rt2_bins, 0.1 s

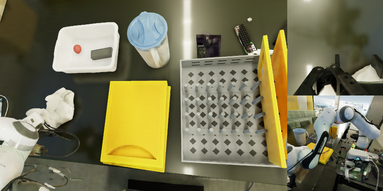R 471 488 48, -1 -1 -100, -7 100 -1, 58. Camera 453 -195 906, 25 24 -94, 6 -97 -24

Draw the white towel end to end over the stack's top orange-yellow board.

0 128 128 128 128 128 129 0
